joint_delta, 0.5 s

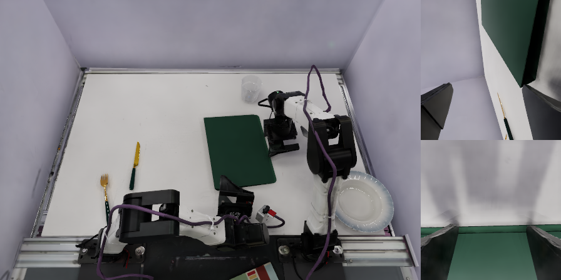R joints 10 119 86 -58 7 96, 377 -220 17, 1 -12 -99, -100 -8 0, 81. L joints -88 119 63 -7 -74 28, 182 -42 71, 97 -9 -25, -24 4 -97, 82. Camera -166 6 953, 51 0 -86, 0 -100 0

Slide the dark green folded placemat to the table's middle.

R496497507485502496501 L503513517476497478501
